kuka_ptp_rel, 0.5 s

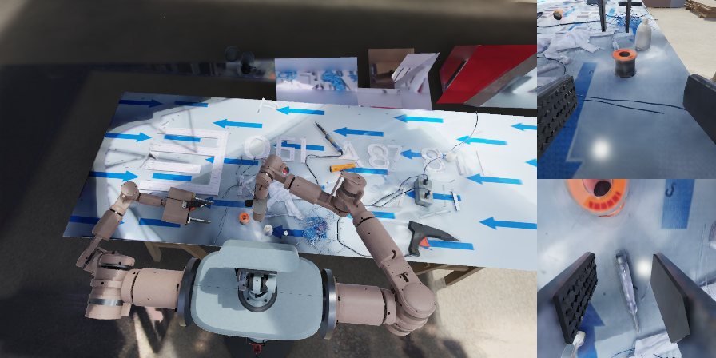R joints -15 112 10 -45 69 86 -25, 401 41 71, 4 7 -100, 100 0 4, 40. L joints -98 -55 109 -92 -105 74 85, 376 255 82, 0 -94 -34, -100 0 0, 80. Camera -108 -20 1301, 48 2 -88, 7 -100 2

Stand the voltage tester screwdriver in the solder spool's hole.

R: PTP_REL {A1 -0.99, A2 0.18, A3 0.30, A4 3.71, A5 -1.21, A6 1.90, A7 -14.20}
R: GRIP(30.3)
L: GRIP(81.5)
